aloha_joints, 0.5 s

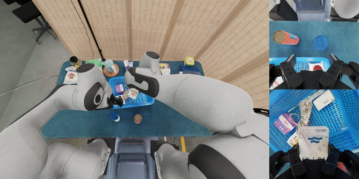R joints 6 5 20 -134 21 134 -17, 425 10 166, -17 24 -96, -32 -93 -17, 59. L joints -12 -34 -2 -160 -16 114 121, 271 131 234, -23 -19 -96, -17 97 -15, 75. Camera 134 -1 871, 38 2 -92, 6 -100 1
[-0.208, -0.598, -0.028, -2.796, -0.280, 1.997, 2.114, 0.89, 0.104, 0.091, 0.347, -2.336, 0.368, 2.332, -0.291, 0.69]

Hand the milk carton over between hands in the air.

[-0.130, -0.452, 0.010, -2.670, -0.517, 1.966, 1.728, 0.94, 0.077, -0.046, 0.320, -2.439, 0.670, 2.278, 0.007, 0.23]
